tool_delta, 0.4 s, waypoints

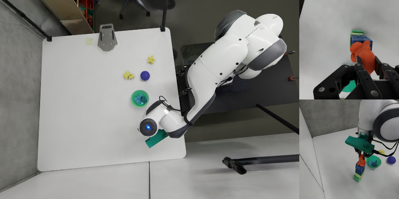R -6 845 -30, 0 100 0, -85 0 -52, 28. Camera 1131, 0 99 15, 100 0 0

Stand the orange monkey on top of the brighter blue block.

R501504503500500501472
